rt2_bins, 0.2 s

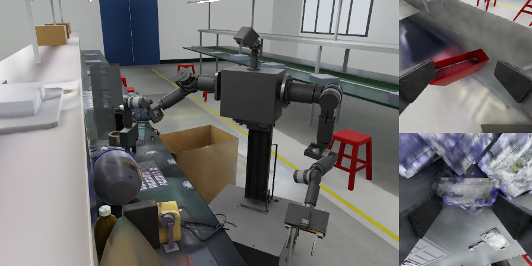R 385 -578 14, -3 -1 -100, -95 -31 3, 72. L 569 400 -100, 75 1 -66, 0 -100 -1, 86. Base. Head -43 49. Camera 1619 536 730, -82 -45 -34, -48 88 0

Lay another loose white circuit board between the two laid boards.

0 128 128 128 128 128 128 69 128 128 128 128 128 128 0 128 128 128 128 128
